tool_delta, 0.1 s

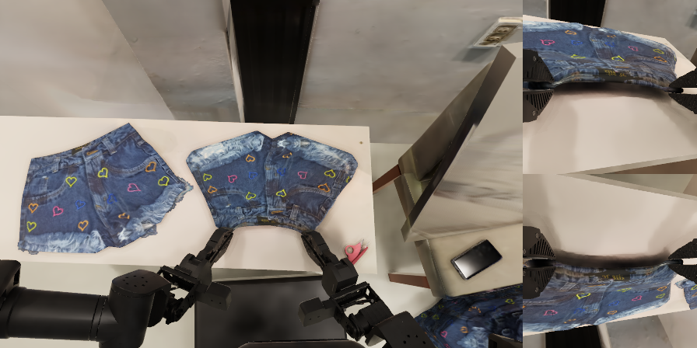R 123 875 65, -38 61 70, 3 -75 67, 9. L -92 874 72, 41 60 69, -1 76 -66, 9. Camera 913, 0 97 26, 100 0 0

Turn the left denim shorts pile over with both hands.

R500496499501500500491 L502506498498500500491
